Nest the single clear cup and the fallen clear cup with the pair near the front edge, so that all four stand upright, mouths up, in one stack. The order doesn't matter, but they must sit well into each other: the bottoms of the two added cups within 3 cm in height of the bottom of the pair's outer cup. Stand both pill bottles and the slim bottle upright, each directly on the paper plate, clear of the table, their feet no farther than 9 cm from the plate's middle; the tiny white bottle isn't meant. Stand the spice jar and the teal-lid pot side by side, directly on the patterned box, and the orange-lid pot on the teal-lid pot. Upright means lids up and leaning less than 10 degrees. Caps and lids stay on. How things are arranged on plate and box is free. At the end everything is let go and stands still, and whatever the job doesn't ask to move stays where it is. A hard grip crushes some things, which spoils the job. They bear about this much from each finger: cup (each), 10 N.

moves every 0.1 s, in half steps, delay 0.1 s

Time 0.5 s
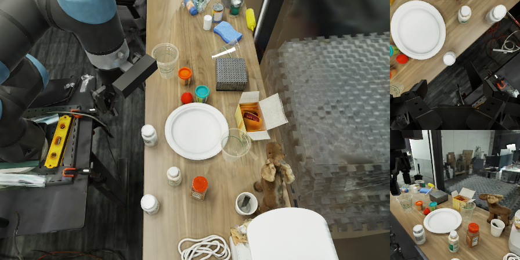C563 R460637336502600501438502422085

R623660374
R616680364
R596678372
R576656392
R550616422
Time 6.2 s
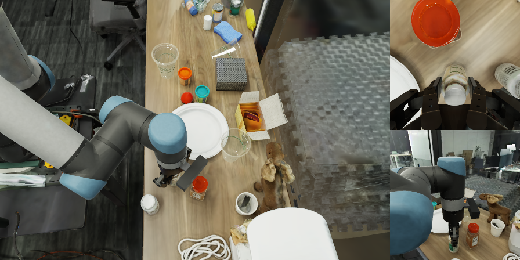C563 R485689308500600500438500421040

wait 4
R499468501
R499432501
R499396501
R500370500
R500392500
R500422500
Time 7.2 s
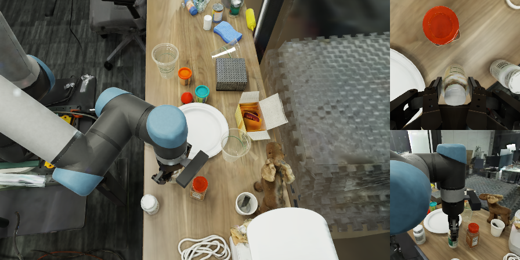C563 R484680308500600500438500421040

R500452500
R501472499
R501486499
R501496499
hold
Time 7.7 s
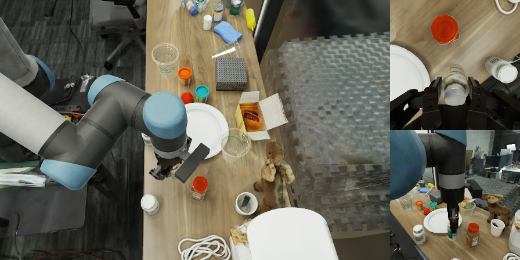C563 R484671308500600500438500421040

R501506499
R500508500
R500508500
R499508501
R499508501
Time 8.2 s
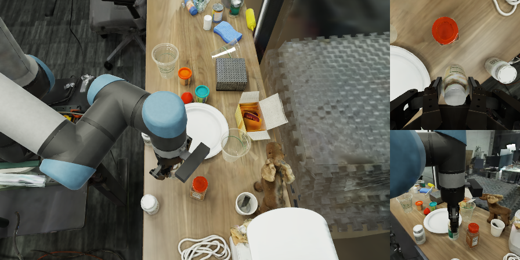C563 R485671308501600500438500421040

R499506501
R499504501
hold
hold
hold
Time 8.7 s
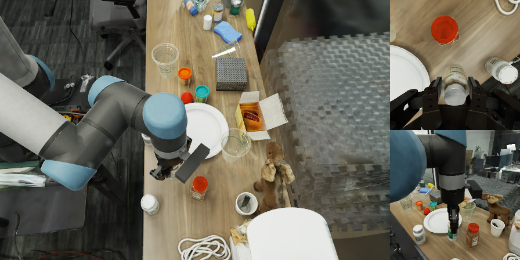C563 R485672308500600500438500422040

hold
R519506523
R569528584
R625558671
R616552660
R640576728
R605558679
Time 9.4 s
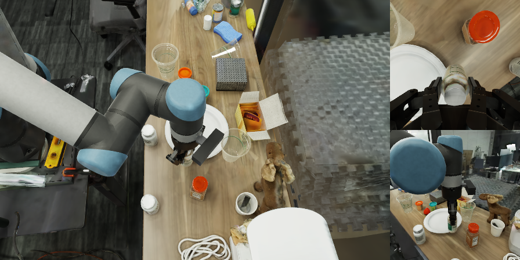C563 R493676320500600500438500422040

R605572715
R584566696
R561550651
R540534603
R524518557
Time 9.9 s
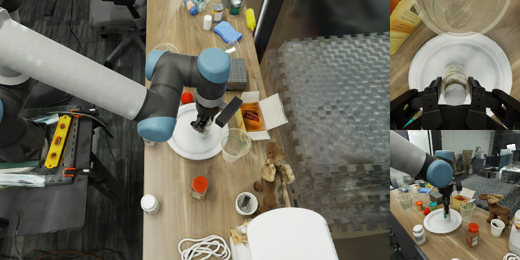C563 R508687349500600500438500422040

R513508529
R508502512
R506500506
R503500503
hold
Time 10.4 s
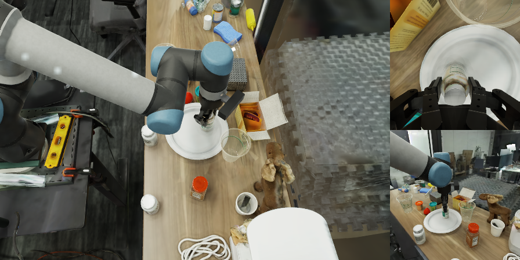C563 R511689356500600500438500422040

hold
R503500500500500500524
R503500500500500500524
R503500500500500500524
R503500500500500500524
R501500501500500500521
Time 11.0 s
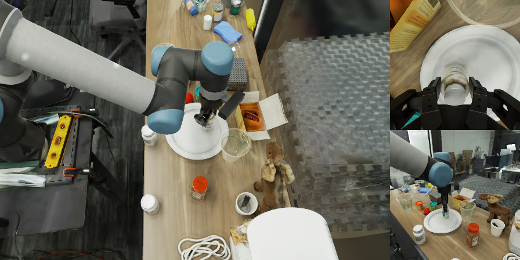C563 R511689356500600500438500422051

R500498500500500500506
hold
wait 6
R501466499
R500434500
R500404500
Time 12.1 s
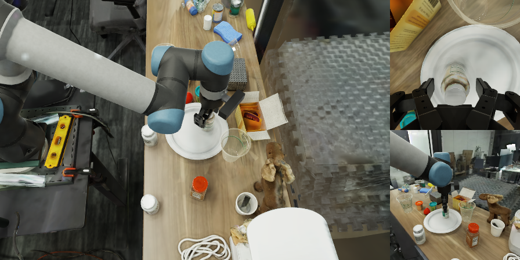C563 R511689357500600500438500422064

R500384500
R500406500
R500432500
R500460500
R501480499
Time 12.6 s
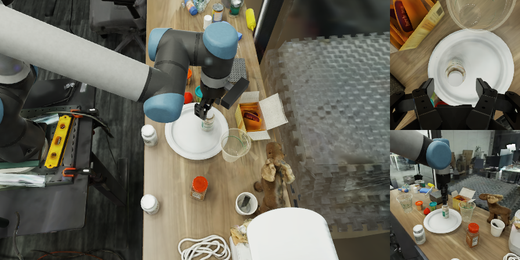C563 R511674357500600500438500422064

R501490499
R501494499
hold
hold
hold
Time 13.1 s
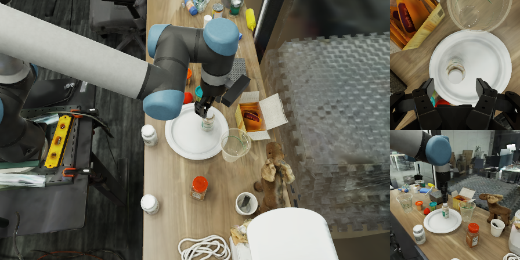C563 R511672357500600500438500422064

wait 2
R494502476
R474502412
R439504323
R393506237
R402506270
R359510236
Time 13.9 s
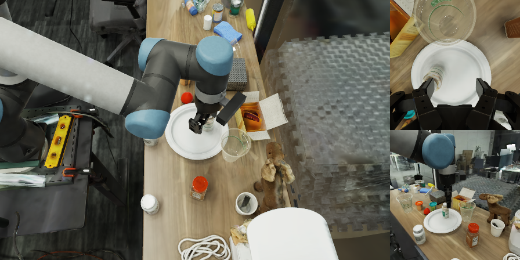C563 R506672339500600500438500421064

R389510308
R350514287
R324518286
R353516331
R348518346
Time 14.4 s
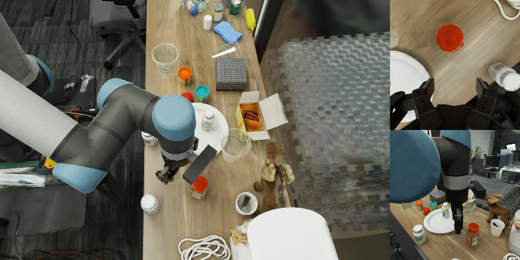C563 R486673304500600500438500421064

R375516387
R408514424
R440510455
R467508477
R483506491
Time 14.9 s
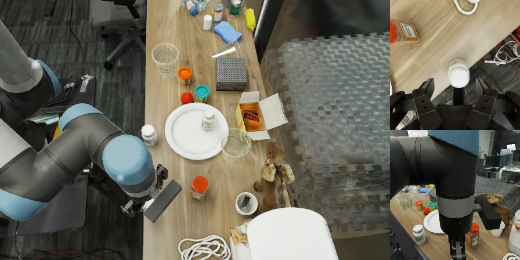C563 R469675288500600500438500421064

R492504497
R497504500
hold
hold
hold
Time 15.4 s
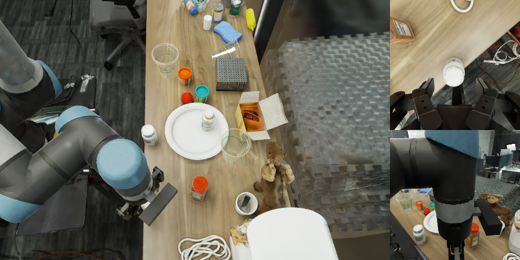C563 R467676287500600500438500422064

hold
R504538502
R504606502
R503638503
R501622504
R498588504
R498550504
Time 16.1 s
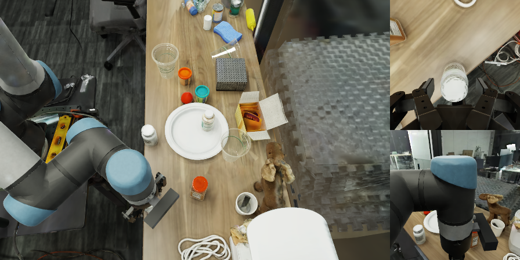C563 R468688287500600500438500422064

R500526503
R499514501
R499508501
R499504501
hold
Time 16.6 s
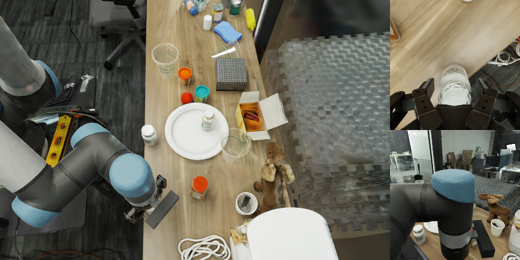C563 R468693287500600500438500422064

hold
hold
hold
R500498500500500500460
R500498500500500500460
R500498500500500500460
